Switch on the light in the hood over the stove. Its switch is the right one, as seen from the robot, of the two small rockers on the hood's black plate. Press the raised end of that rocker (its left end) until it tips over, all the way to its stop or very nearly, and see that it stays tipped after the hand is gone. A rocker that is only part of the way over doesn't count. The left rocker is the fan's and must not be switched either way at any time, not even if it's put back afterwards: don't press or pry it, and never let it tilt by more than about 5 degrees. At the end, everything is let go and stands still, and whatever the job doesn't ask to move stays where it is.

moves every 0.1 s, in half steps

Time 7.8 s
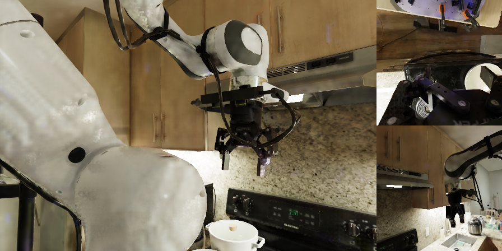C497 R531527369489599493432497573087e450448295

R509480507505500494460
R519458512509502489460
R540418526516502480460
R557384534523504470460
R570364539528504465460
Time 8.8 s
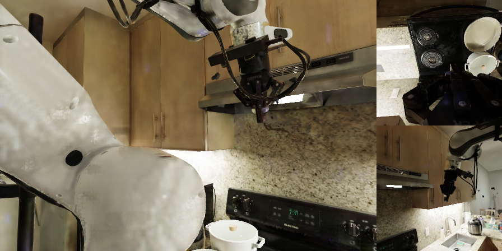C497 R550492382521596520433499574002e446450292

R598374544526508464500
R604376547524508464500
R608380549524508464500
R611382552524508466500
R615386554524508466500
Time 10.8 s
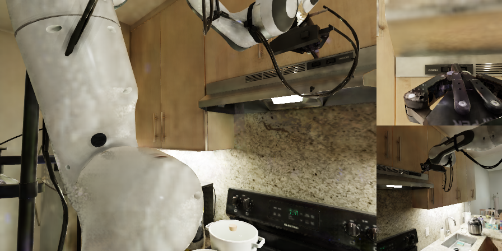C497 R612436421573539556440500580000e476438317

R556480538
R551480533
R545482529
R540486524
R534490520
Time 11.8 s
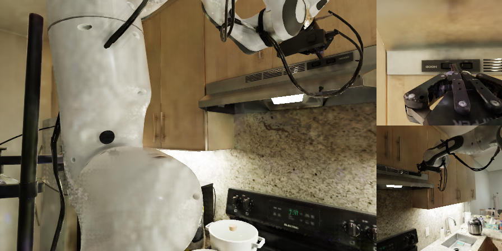C497 R621434429574537556440500580000e486439325

R517496506
R514496503
R512496501
R512496501
R510498501
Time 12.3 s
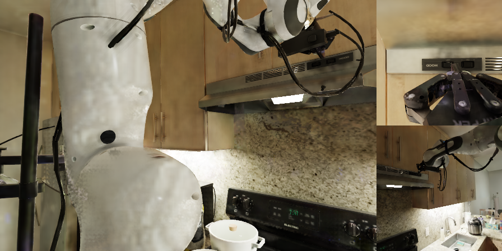C497 R622433429575537555440500580000e487439326

R508502501
R504502500
hold
hold
hold
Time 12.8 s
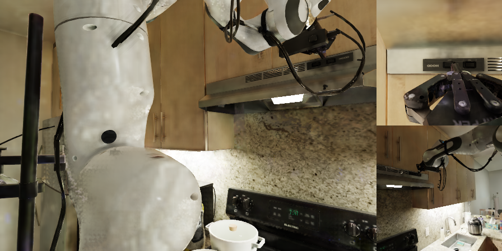C497 R623433430575538555441500581000e488439326

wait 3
R504504500
R512508503
R521512510
R531514515
R534510520
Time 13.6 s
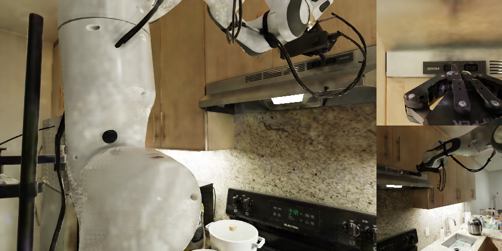C497 R625435430575539554441500581000e489439328

R536506522
R532502521
R526498521
R520496518
R516494518
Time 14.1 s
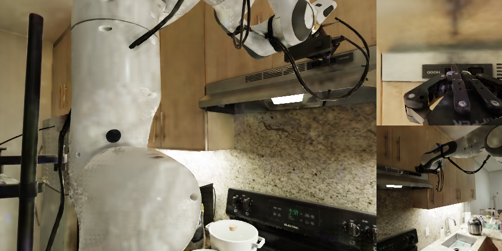C497 R630437433575539554441500581000e493440330

R512494515
R510494515
R509496515
R509498515
R506498517
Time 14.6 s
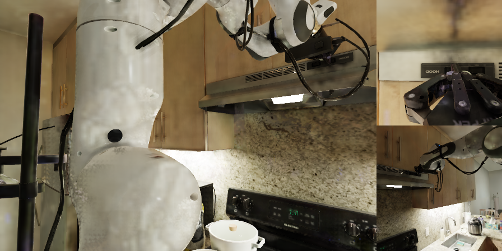C497 R631436435575538554441501581000e495441332

R508498517
R508498517
R508498517
R510498517
R512498519
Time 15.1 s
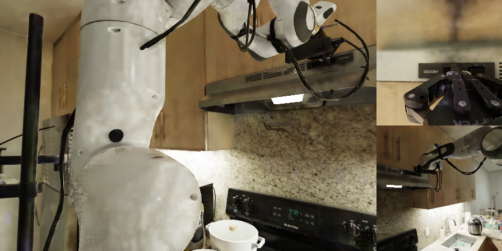C497 R632436437575538554441501581000e496441333

R512498517
R511500513
R511500513
R511500513
R511500513
R511500513
R511500513
R511500513
R496498500
R483496486
R463490470
R446486456
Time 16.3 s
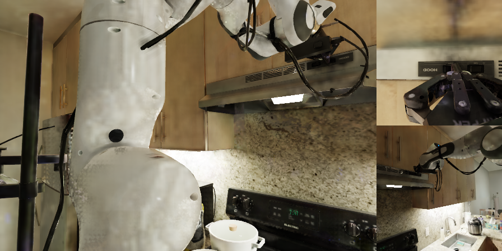C497 R631435436575538554441501581000e496441332

R442490454
R441496452502498500540
R444502454502498502540
R450508457502498502540
R456510461500498502540
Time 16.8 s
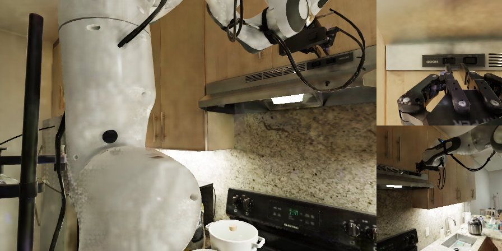C497 R624431430576537554442501581026e489439327

R461512468500498502540
R468512475500496502540
R470512477500496502540
R472512477500496502537
R470512477500496502528
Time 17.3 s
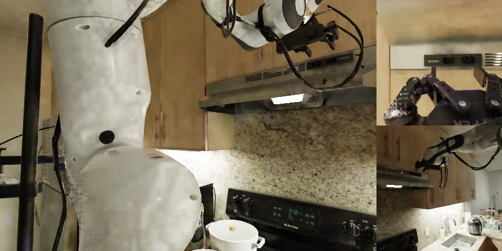C497 R621431427576537554442500581074e485439325

R468510477500496502518
R472510479500496502509
R476512481
R481512486
R483514488
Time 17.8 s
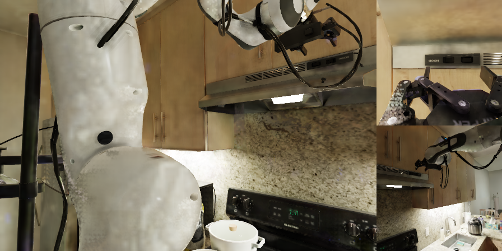C497 R619430426576537554442500581087e483438323

R485514488
R485512488
R487510491
R488504495
R492502499
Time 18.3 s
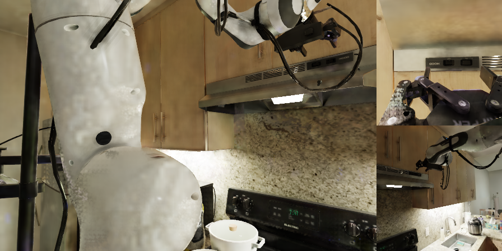C497 R617432424574538555441500581087e481438322

R496500502
hold
R504498504
R506496503
R506496503
R506496503
R506496505
R504496504
R504498504
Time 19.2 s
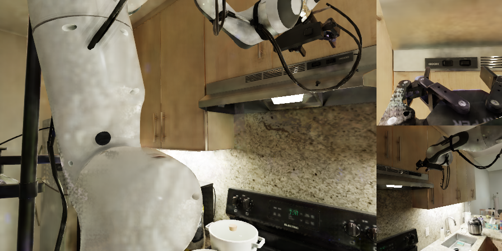C497 R616432424574538555440500580087e481438321

R504498504
R504500504
R504500504
R504498502
hold
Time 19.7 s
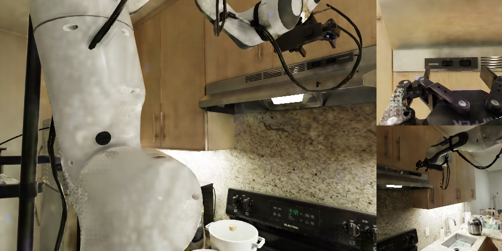C497 R617432424574538555440500580087e481438321

R502496502
R502496500
R502496502
hold
hold
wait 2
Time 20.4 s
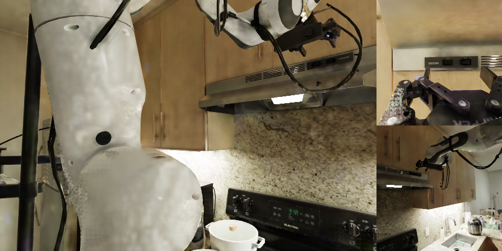C497 R617432425574538555440500580087e481438322

hold
hold
hold
hold
hold
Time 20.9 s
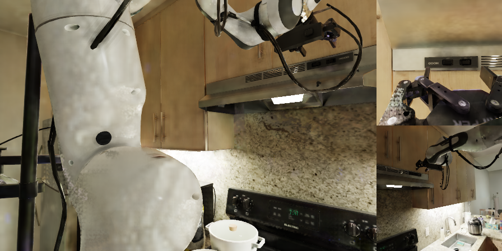C497 R617432425574538555440500580087e481438322

hold
hold
hold
hold
hold
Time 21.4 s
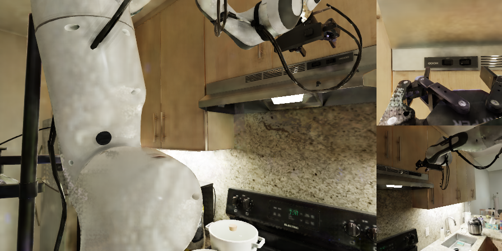C497 R617432425574538555440500580087e481438322

done
